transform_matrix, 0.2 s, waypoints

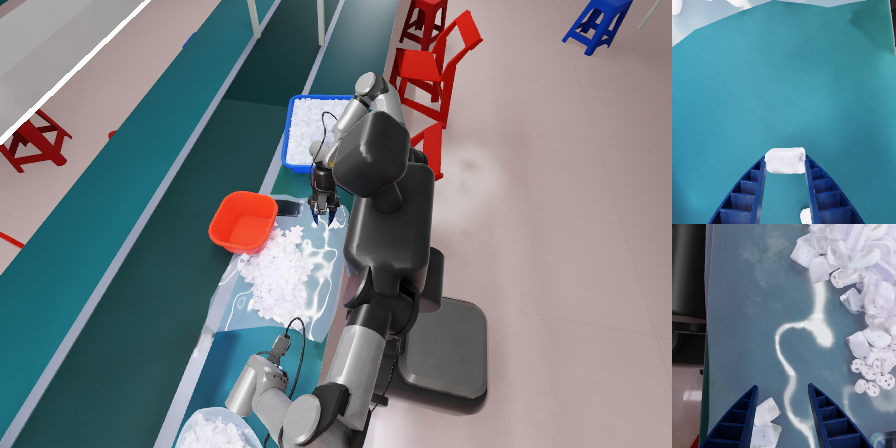R 231 -207 82, -3 41 -91, 100 8 0, 41. L 257 357 69, 2 -26 -97, -98 18 -7, 30. Camera 31 498 1203, 11 -53 -84, -98 -20 0
right matrix: -0.072 0.997 -0.031 0.231 0.908 0.078 0.411 -0.207 0.412 0.002 -0.911 0.082; gripper: 0.041
left matrix: -0.193 -0.981 0.017 0.257 -0.949 0.183 -0.258 0.357 0.250 -0.066 -0.966 0.069; gripper: 0.030

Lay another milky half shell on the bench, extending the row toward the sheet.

right matrix: -0.146 0.989 -0.037 0.223 0.956 0.150 0.251 -0.229 0.254 0.002 -0.967 0.071
left matrix: -0.086 -0.996 0.008 0.254 -0.989 0.085 -0.121 0.396 0.120 -0.019 -0.993 0.054; gripper: 0.025
